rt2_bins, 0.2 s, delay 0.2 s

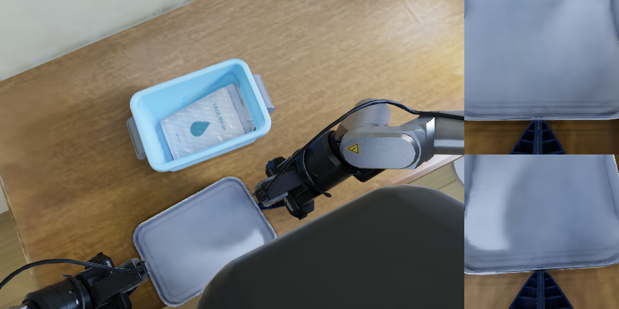R 232 -103 20, -4 63 -78, 100 6 0, 0. L 216 171 20, 5 -63 -77, -100 -6 -2, 0. Camera 145 10 853, 24 -12 -96, -44 -90 0

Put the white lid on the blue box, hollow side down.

0 127 128 133 128 128 128 255 128 128 134 128 128 128 255
